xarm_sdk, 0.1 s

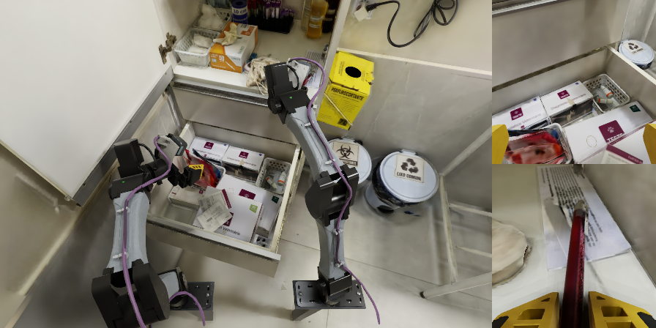R 556 -156 12, 78 -46 -43, -50 -87 1, 15. L 336 183 -47, 65 -66 -36, -72 -69 -3, 91. Camera -128 9 590, 56 1 -83, -1 -100 -2
right.set_servo_cartesian([555.6, -156.5, 11.6, 178.5, -64.6, -28.6])
right.set_gripper_position(141)
left.set_servo_cartesian([336.1, 183.3, -47.2, -174.5, -68.7, -51.3])
left.set_gripper_position(836)

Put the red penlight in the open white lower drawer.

right.set_servo_cartesian([555.7, -157.1, 11.6, 178.7, -64.6, -28.8])
right.set_gripper_position(69)
left.set_servo_cartesian([312.2, 172.1, -48.2, -182.1, -69.3, -48.4])
left.set_gripper_position(848)
